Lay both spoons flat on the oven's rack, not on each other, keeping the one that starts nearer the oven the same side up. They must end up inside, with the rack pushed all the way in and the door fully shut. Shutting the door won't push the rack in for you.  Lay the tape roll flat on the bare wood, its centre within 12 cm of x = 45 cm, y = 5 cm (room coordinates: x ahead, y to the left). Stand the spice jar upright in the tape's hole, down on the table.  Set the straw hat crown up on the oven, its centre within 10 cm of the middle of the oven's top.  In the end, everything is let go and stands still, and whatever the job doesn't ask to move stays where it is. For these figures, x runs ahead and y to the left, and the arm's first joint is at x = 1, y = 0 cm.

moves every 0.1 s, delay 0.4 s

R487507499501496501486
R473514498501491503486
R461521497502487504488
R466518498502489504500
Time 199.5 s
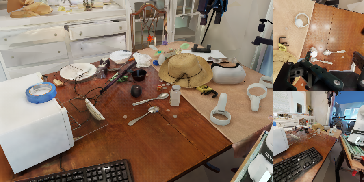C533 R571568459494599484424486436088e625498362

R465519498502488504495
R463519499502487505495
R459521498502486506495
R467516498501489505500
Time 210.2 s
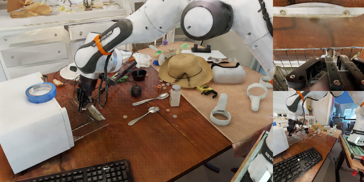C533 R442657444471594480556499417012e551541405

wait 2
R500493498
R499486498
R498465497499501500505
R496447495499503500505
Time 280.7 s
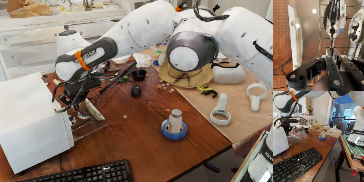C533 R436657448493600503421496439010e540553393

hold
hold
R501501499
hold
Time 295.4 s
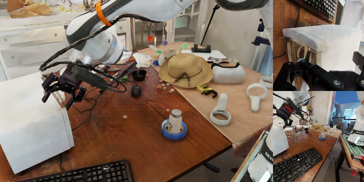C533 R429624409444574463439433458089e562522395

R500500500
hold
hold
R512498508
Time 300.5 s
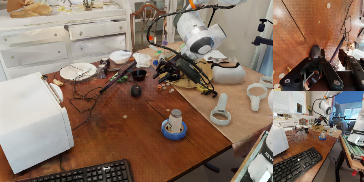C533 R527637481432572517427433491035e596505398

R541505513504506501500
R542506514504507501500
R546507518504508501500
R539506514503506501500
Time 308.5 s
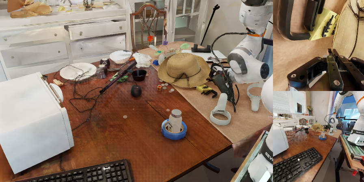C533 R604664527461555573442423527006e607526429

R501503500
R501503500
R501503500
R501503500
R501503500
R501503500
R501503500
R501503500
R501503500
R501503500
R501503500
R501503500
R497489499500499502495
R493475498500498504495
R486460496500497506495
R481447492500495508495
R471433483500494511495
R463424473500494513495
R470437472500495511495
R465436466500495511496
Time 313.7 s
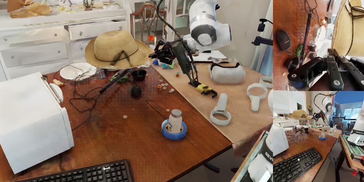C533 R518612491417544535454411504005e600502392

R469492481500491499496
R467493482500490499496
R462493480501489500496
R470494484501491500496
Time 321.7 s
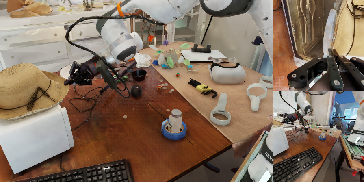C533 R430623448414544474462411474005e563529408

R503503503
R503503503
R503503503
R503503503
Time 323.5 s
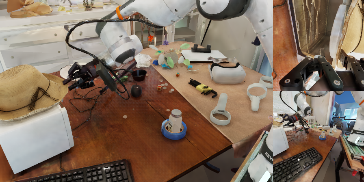C533 R429627450414545476461412473036e562531409

R501494498
R502497498
R513494502
R524490505
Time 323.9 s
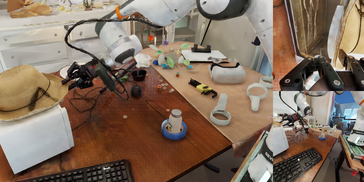C533 R428626449414545476462412473035e561531409

R533484508
R539480509
R544468509
R546459507
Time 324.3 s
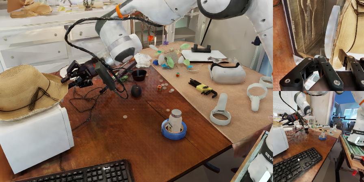C533 R428624449413544475463411473035e563530409

R547452505
R547448503500498497500
R536464499500498496500
R525481496500498496500
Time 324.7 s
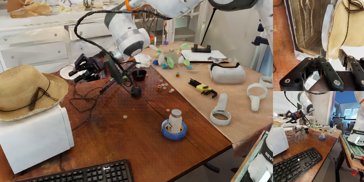C533 R436619453413542476464410475035e567525409

R515498494500498496500
R509507494500498497500
R507510496500498497500
R505508497500499497500
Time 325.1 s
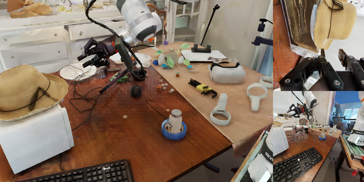C533 R446603457412541476465410474035e577515404

R504505499
R502501501
hold
hold
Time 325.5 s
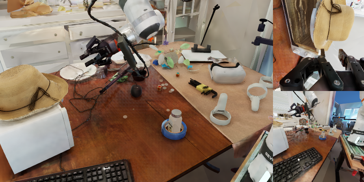C533 R449601455413542475464411474035e579513402

hold
hold
hold
hold
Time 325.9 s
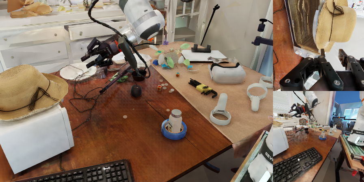C533 R450603455414544475462411474035e579513402

hold
hold
hold
hold
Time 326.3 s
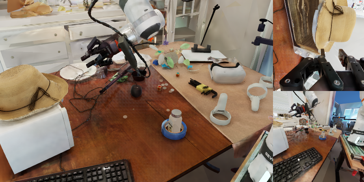C533 R450602455414544475462411474035e579513402

hold
hold
hold
hold
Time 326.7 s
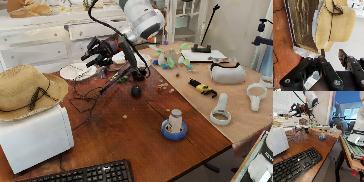C533 R450602455414544475462411474035e579513402

hold
hold
hold
hold
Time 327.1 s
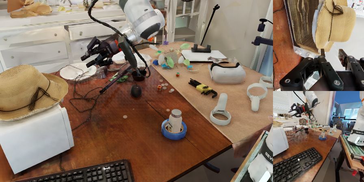C533 R450602455414544475462411474035e579513402

hold
hold
hold
hold
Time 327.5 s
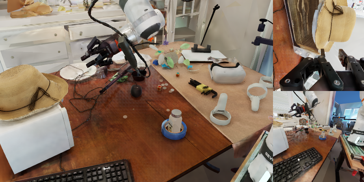C533 R450602455414544475462411474035e579513402

done
